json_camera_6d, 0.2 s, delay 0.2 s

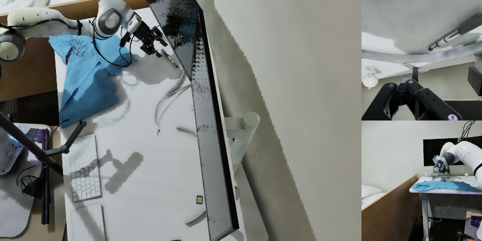R -87 -337 1386, 69 55 46, 36 -82 45, 70. Camera 1156, -1 -46 -89
{"arm": {"position": [-0.087, -0.337, 1.386], "rotation": [-0.625, 0.149, 0.766, 0.356, -0.819, 0.450], "gripper": 0.070}}

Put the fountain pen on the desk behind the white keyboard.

{"arm": {"position": [-0.100, -0.350, 1.401], "rotation": [-0.625, 0.147, 0.767, 0.333, -0.838, 0.432], "gripper": 0.070}}
